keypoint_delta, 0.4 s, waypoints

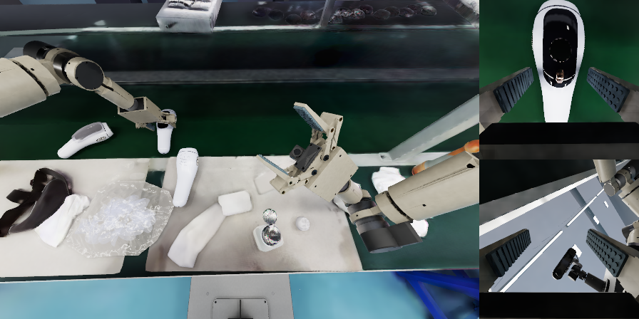R 52 175 130, -72 -68 12, -57 49 -66, 76. L -293 504 400, 4 94 33, 99 -8 11, 75. Base. Head 0 63. Camera 527, 0 89 46, 100 0 0

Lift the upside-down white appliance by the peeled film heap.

R500500500500501500500500500 L498456486505500499496500498 B500500500
